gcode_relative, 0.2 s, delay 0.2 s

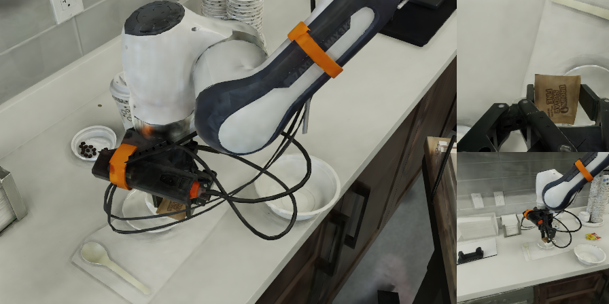R 580 150 111, 1 -3 -100, 98 -18 1, 50. Camera 407 663 754, 12 -70 -70, -99 -16 0

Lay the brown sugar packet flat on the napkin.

G91 G1 X-0.2 Y-1.6 Z-16.2 A0.1 B0.0 C0.0 S39.9
